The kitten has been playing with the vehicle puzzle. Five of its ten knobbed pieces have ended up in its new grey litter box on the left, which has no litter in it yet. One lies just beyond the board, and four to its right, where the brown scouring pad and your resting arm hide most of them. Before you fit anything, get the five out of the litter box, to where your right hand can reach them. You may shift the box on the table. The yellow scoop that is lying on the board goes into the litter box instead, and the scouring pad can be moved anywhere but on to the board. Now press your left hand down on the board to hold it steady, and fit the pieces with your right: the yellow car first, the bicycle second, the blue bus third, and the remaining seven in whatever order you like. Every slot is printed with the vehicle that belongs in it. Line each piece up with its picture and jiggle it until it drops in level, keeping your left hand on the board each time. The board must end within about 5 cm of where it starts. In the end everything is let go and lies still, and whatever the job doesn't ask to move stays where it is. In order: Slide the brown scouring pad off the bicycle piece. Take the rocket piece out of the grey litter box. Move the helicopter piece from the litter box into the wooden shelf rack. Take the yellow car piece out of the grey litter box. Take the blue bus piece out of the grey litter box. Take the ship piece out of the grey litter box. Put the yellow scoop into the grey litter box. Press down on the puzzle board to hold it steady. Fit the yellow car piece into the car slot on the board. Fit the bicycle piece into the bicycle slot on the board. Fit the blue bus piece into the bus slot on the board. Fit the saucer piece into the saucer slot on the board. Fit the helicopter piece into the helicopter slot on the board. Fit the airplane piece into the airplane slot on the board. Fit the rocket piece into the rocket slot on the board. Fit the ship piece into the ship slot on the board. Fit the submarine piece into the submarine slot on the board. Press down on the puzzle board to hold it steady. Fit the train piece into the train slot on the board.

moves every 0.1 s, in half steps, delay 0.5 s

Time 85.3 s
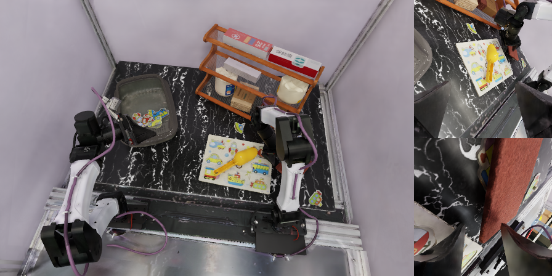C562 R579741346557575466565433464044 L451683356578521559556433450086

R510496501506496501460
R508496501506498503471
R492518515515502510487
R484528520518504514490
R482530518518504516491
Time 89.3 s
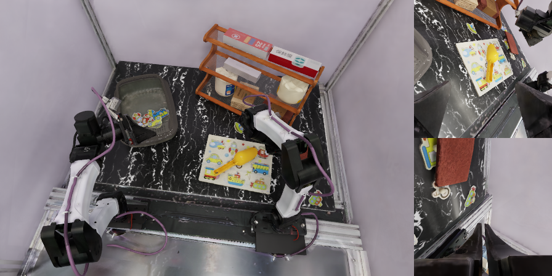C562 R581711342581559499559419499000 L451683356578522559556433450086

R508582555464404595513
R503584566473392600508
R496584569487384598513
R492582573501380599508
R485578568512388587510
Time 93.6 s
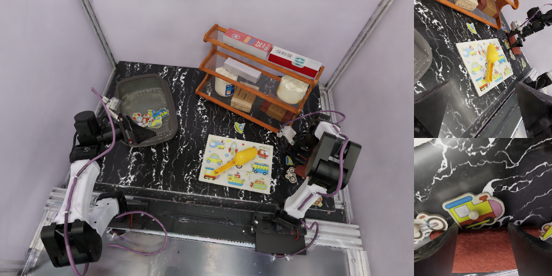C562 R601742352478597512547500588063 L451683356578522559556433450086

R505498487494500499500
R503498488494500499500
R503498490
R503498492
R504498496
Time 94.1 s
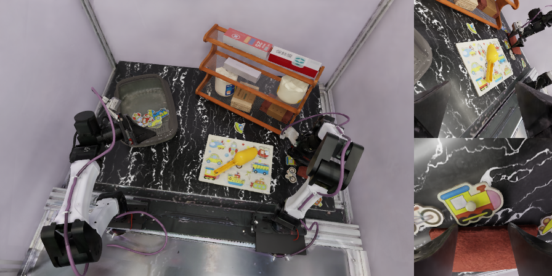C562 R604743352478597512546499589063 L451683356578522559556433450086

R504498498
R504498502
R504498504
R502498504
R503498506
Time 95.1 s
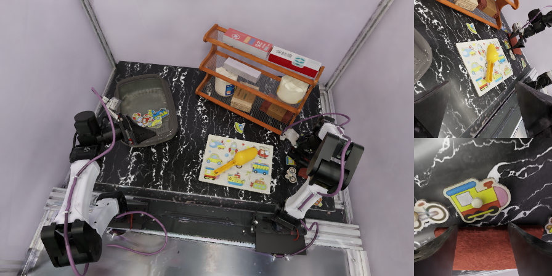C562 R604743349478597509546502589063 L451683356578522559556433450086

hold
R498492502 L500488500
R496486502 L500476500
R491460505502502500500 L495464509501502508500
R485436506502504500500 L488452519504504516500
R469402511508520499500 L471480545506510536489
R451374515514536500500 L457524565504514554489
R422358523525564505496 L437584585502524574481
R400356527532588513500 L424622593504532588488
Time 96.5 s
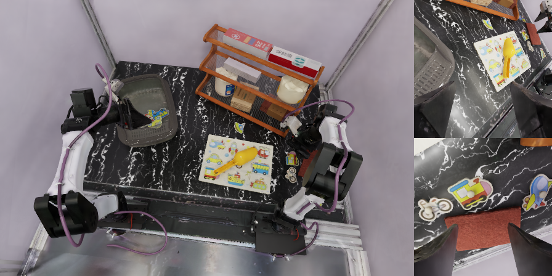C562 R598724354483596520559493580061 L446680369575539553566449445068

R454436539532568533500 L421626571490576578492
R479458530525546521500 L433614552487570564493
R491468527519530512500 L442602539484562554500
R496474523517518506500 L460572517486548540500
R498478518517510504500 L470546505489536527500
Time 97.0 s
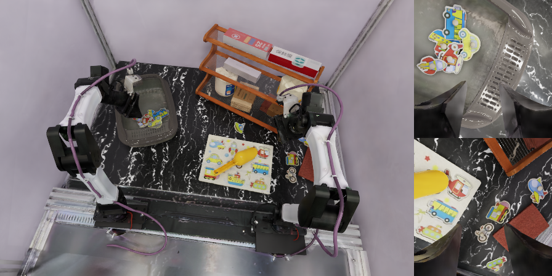C562 R574702360488586550594493534053 L431707391556576532564485424043

R498478518516506502500 L485524494492524517500
R498478518516504500500 L495512491495516509500
R498482516514502500500 L501510490494510505500
R499488510510502499500 L505510489494508503500
R501498506 L507510489494506501500
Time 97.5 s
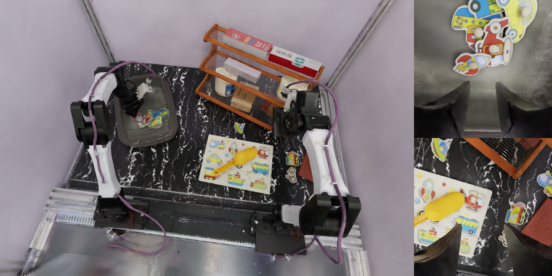C562 R570698362492582557599502511053 L420729404534593511536498407035

R500506500 L507510489494506501500
R500510498 L507510489494504501500
R500508496 L507510487494504501500
R500504498 L507510487492504501500
L507510487494504501500
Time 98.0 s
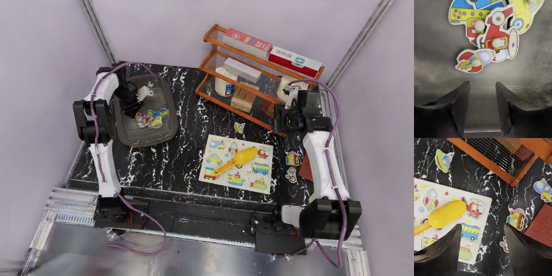C562 R569694365493577563600502509053 L418731405530595509530499405035

L503510490494504501500
L501504492
L499500494
L500498496
hold
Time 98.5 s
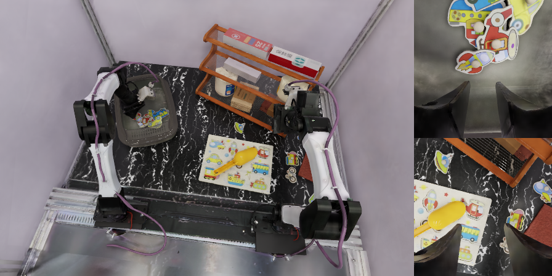C562 R569695365493577563600502508053 L418732405529595508529499404035

hold
hold
hold
hold
L499500508504498498500
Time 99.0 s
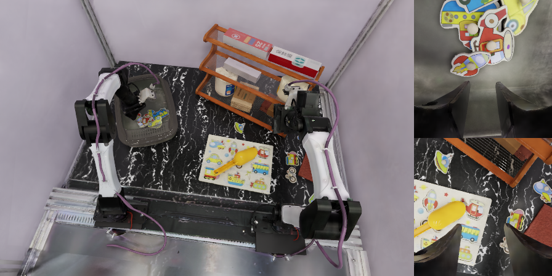C562 R569695365493577563600502508053 L419733403529595505528497404035

L501502512506498495500
L502504520507498491500
L503508528511498489500
L505510530511498487500
L506508534515498486500
L503508530513498489500
L503510524511496489500
L502516518507496491500
L502522514505496491500
L501524510505496493500
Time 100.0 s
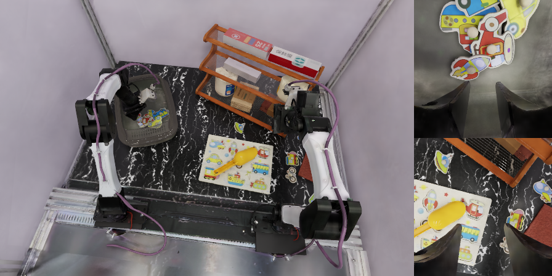C562 R569695365493577563600502508053 L420734404531595505527496404035

L501526510503496494500
L501522510505496493500
L502518514505496493500
L501516512505496493500
L501512512505496493500
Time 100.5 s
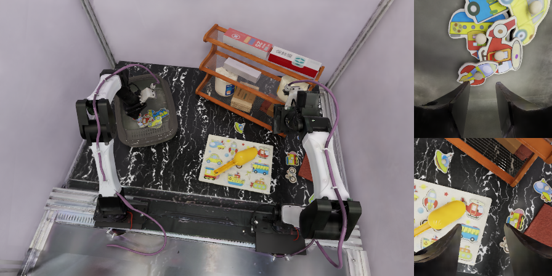C562 R569695365493577563600502508053 L420735406533594508527499404035

L501510510503496494500
L501508508503496494500
L501508508503496494500
L501504508503496494500
L503504508503496494500
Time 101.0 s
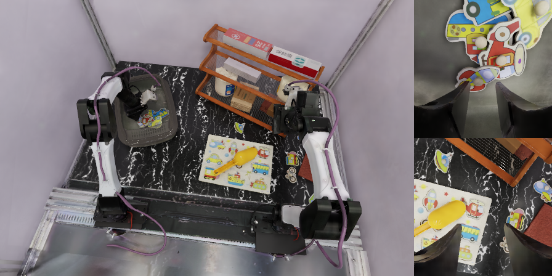C562 R569695365493577563600502508053 L420739406533594509527499404035

L501504506503496494500
L498504504
hold
hold
hold
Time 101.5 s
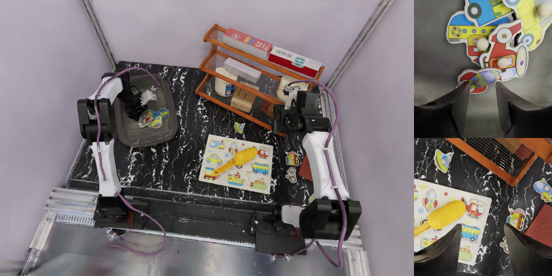C562 R569695365493577563600502508053 L421739407534594509527500404035

hold
hold
hold
L502498500500502502465
L502498498500502502465
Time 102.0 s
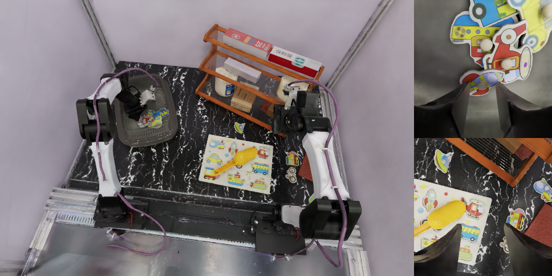C562 R569695365493578563600502508053 L420740408536593511528500404035

L502498498500502502479
L500498498500502502488
L500498498500500500488
L498498500500500502488
L498490500
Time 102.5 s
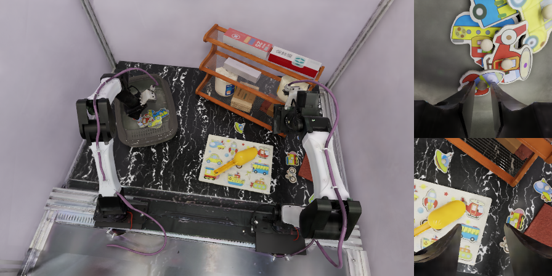C562 R569695365493578563600502508053 L421740408536593511529500404017

L500484500
L500462504
L503440510502500502490
L506400517510500501490
L512374515514500500490
L513344505520500500490
L512308501526500499490
L519292494530494499490
L527296485528488499490
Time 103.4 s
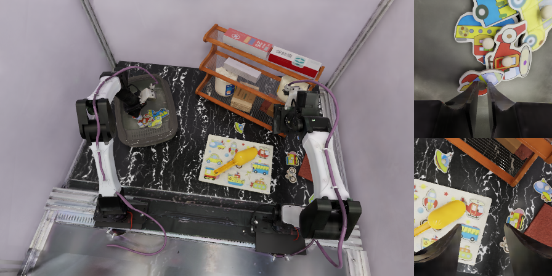C562 R569695365493578563600502508053 L420738408536593511529500404013

L560340461514472496490
L588380444500456496490
L621426428487432493490
L638450420479414492490
L644466416479398490490
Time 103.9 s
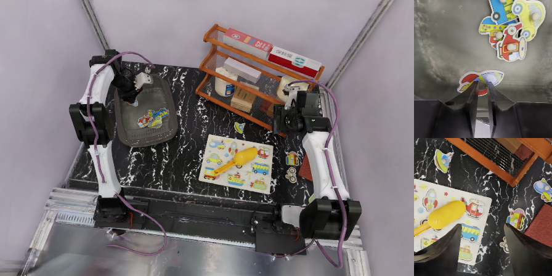C562 R569695365493578563600502508053 L421711412535590525530514406013

L641466426483386490490
L638468434489380489490
L637464443494378487490
L631466469500382484490
L630466494508388481490
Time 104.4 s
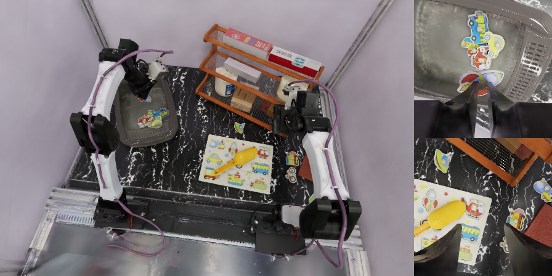C562 R569695365493578563600502508053 L443694400530591529554509416013

L603496525510406485490
L579538540505424489490
L540586538500446500490
L523604542500464504490
L510616537503478506490
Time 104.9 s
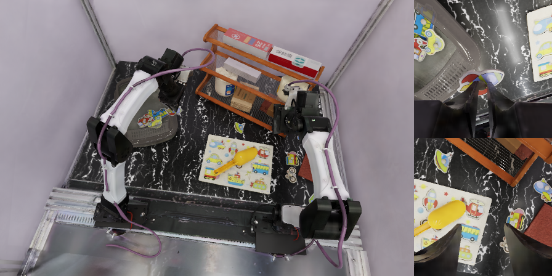C562 R569695365493578563600502508053 L471692386517594531589499454013

L508622535501486508490
L510628535501490508490
L510632537501492510490
L508624533503494510490
L506612532503496510490
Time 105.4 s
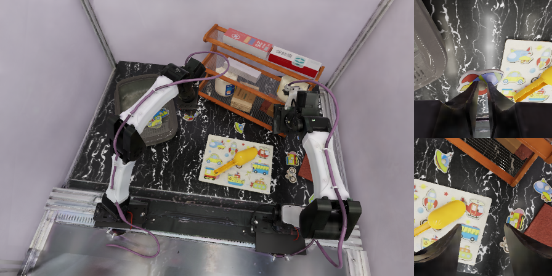C562 R569695365493578563600502508053 L487703387506595532600496493013

L506580532507496505490
L506554532509498505490
L503532528510498503490
L503520524510498503490
L500516520510498503490
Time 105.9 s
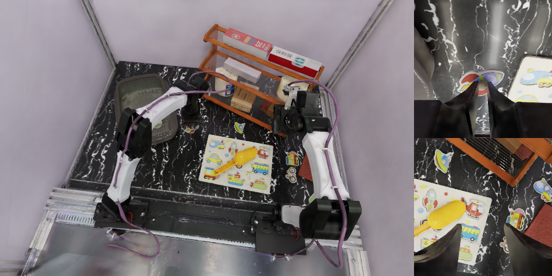C562 R569695365493578563600502508053 L487729387499597523600502497013

L498518518508498503490
L496518517509498505490
L498514518509498505490
L496512519507498505490
L496510517507498505490
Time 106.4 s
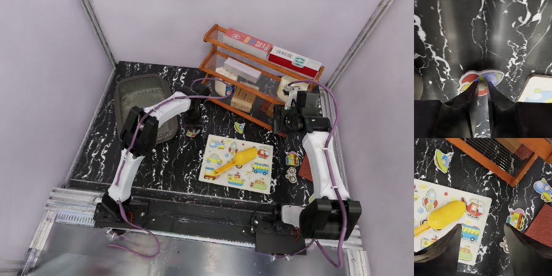C562 R569695365493578563600502508053 L488738389498598522600503497013

L496508517507498505490
L498504516508498503490
L498504518508498503490
L498504516508498503490
L497504512504498504490
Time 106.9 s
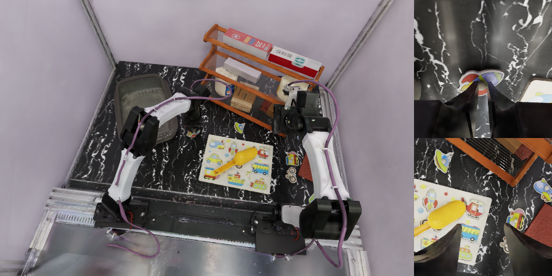C562 R569695365493578563600502508053 L488740389498597522600503497013

L499502506
hold
L502494504
L502492504
L504492502
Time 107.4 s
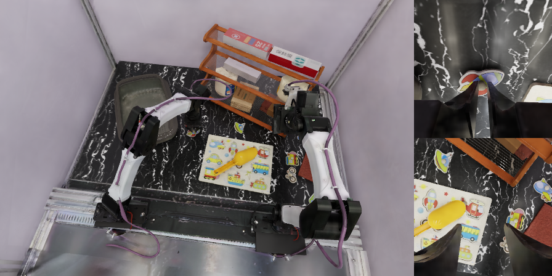C562 R569695365493578563600502508053 L487741390497597525600504497013

L502494502
L502494500
L500496500
hold
L498500496
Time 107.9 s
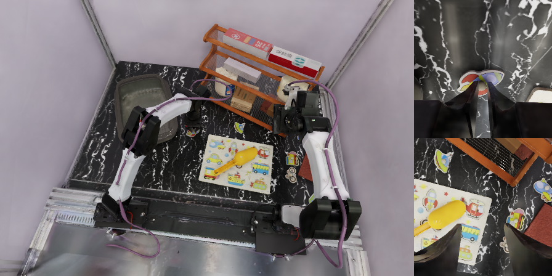C562 R569695365493578563600502508053 L487742391496597525600505498013

L498500496
L500500496
L500500496
L498500496
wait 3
L500500498500500500515
L500500498500500500515
L500500498500500500514
hold
hold
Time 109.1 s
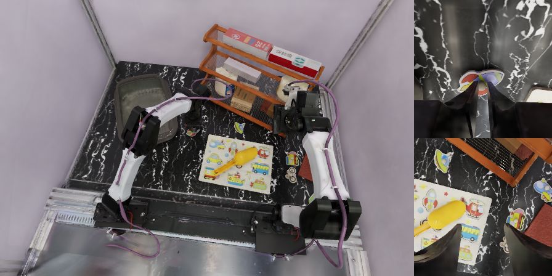C562 R569695365493578563600502508053 L487741391496597525600505498013

hold
hold
L500486498
L500472498502502498500
L500436500504504498500
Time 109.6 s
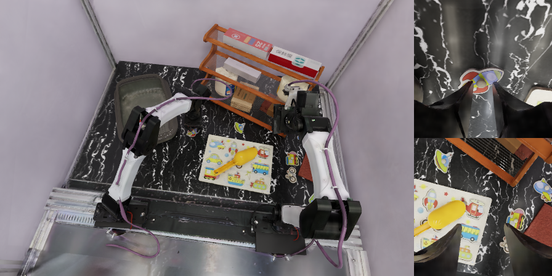C562 R569695365493578563600502508053 L487741391496597525600505498027

L502398502505506493500
L507346505509510491500
L509308509513514487500
L494304505513520489500
L475322497507524491500
L435376493502536496500
L403418501498546498500
L364464511496560498500
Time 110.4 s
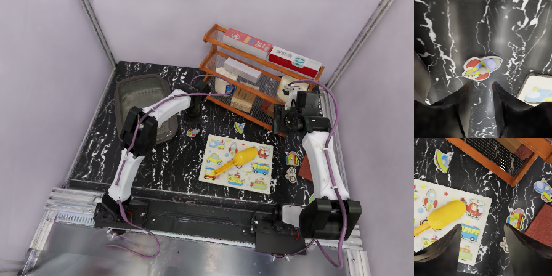C562 R569695365493578563600502508053 L488731391497597526600504497027

L350486523499572494500
L344502529507582489505
L354504542514590484505
L365502549522594479505
L371502555528596477500
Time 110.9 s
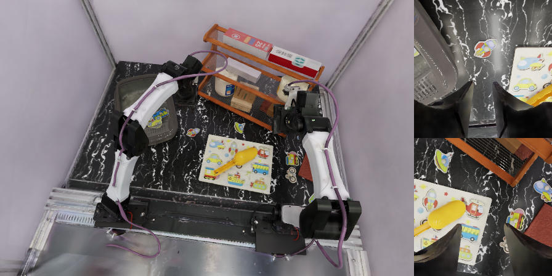C562 R569695365493578563600502508053 L484705393507595531599498484027

L388518547530592477500
L406534539530588479500
L445568528526578481500
L475592527526570481500
L501606524522556481500
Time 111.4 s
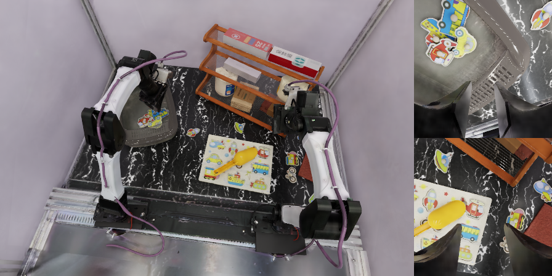C562 R569695365493578563600502508053 L446707398521596521585493447032

L513604527522546481500
L513578531522534483500
L510556533521524486500
L509536531517516488500
L511528527513510491500
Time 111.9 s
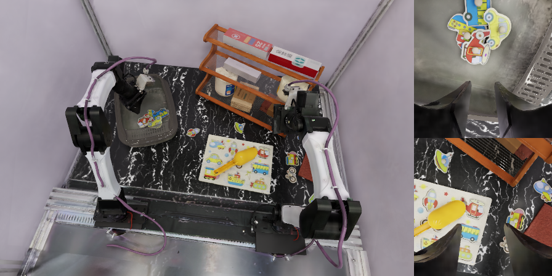C562 R569695365493578563600502508053 L427717400537591518557493418032

L512524519509508491500
L511524513505506489500
L511520511503506490500
L511518509503506490500
L511516507501504492500
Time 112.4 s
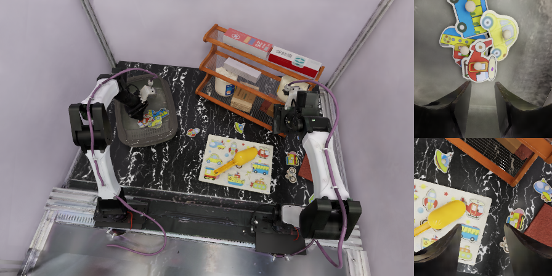C562 R569695365493578563600502508053 L428729401544588518542497410032

L511514507501504492500
L511512507501504492500
L509512505501504492500
L509510505501504492500
L506506503501502494500
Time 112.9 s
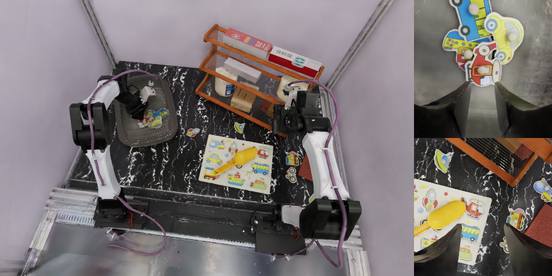C562 R569695365493578563600502508053 L428731402544588519541499409032

L502502504
hold
hold
hold
hold
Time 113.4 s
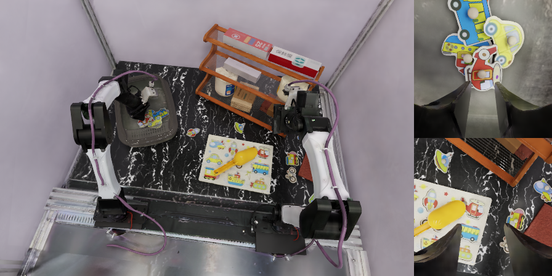C562 R569695365493578563600502508053 L429732403547586519540498408032

hold
hold
L498508498
L496514498502498500500
L496520498
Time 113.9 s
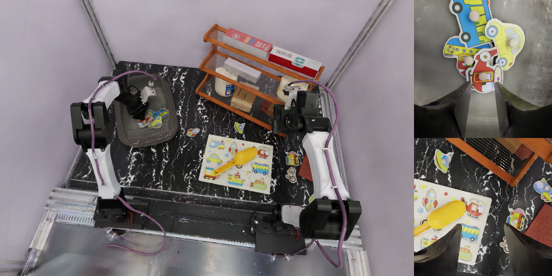C562 R569695365493578563600502508053 L429733403548586519540498408032

L498520500
L501514508
L503512508
L503514506
L504514504
L504512504
L504510504
L504506502
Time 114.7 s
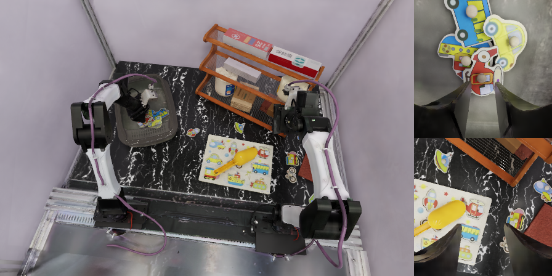C562 R569695365493578563600502508053 L429736403548585520540498408032

L504502502
L504500502
L504500502
L504500500
L504500500
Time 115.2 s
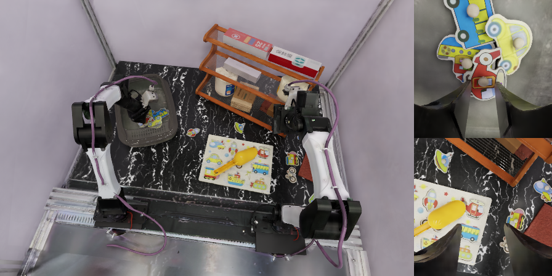C562 R569695365493578563600502508053 L429739403548585520540499408032

hold
hold
L502498500500500500468
L500498500500500500468
L500498500500500500479
L500498500500500500488
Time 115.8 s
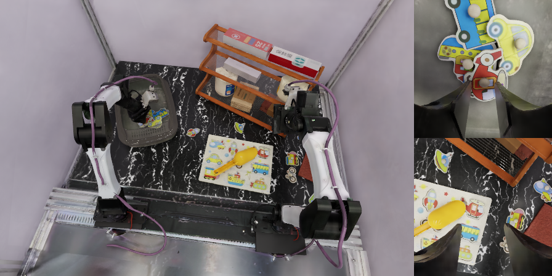C562 R569695365493578563600502508053 L429739403548585521540500408032

L500498500500500500488
L500500500500500500488
L500486500
L500472500
L500432500504500500490
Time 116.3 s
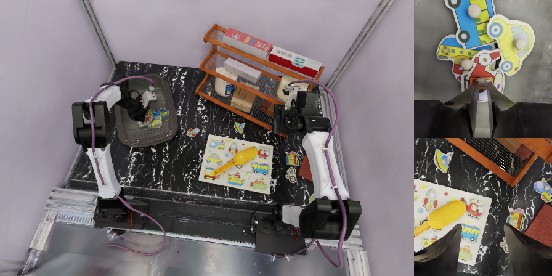C562 R569695365493578563600502508053 L429739403548585521541499409013

L500394502
L500344504510500499490
L500304504514500500490
L508292495514498500490
L516300484510496499490
L545350469498484500490
L574392462490476501490
L616446457484460502490
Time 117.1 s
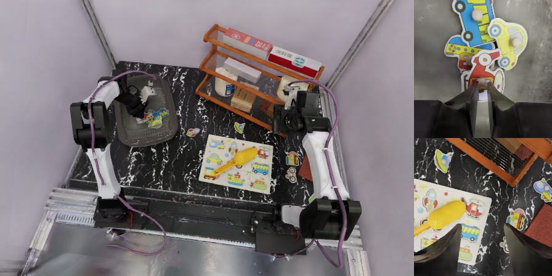C562 R569695365493578563600502508053 L428729405548585521541500409013

L637472467485446506490
L646488478491432505490
L646494494497422506490
L644498506500414504490
L643498516506410501490
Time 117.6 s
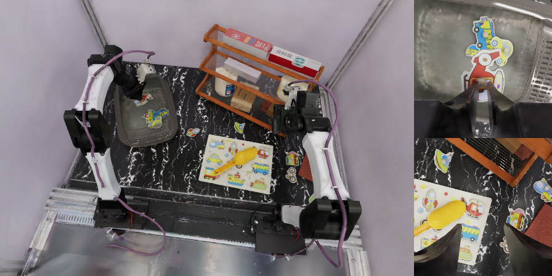C562 R569695365493578563600502508053 L436701406547583529546504411013

L643506522508408499490
L648514528510408497490
L638522529512412497490
L630524528512418497490
L594540528510430501490
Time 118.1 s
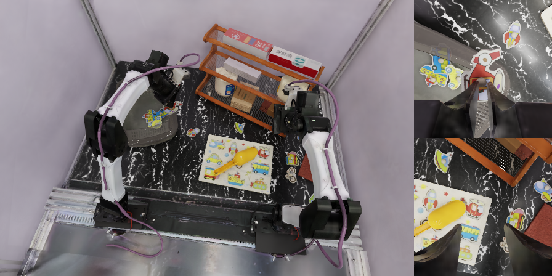C562 R569695365493578563600502508053 L469703397535589530571496429013

L563558525508442503490
L518588516501458512490
L496602517498470516490
L489600523500480516490
L490600523500488516490
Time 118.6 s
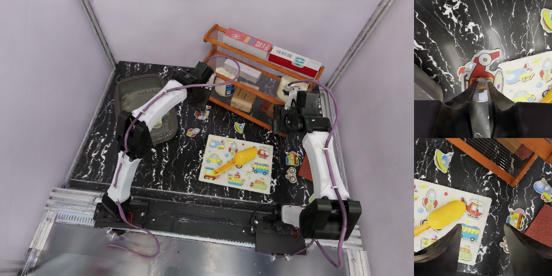C562 R569695365493578563600502508053 L501711397520589541593495464013

L492576523504492514490
L494550523507494509490
L495522525511494507490
L495506527513496505490
L495504525515496504490
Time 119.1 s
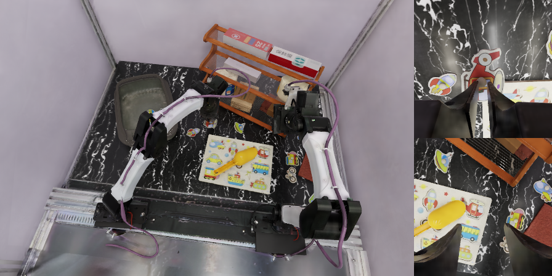C562 R569695365493578563600502508053 L507730397508593537598499482013

L492508523513496505490
L492508521513496507490
L492502521513496505490
L490500519511496507490
L488500517511496507490
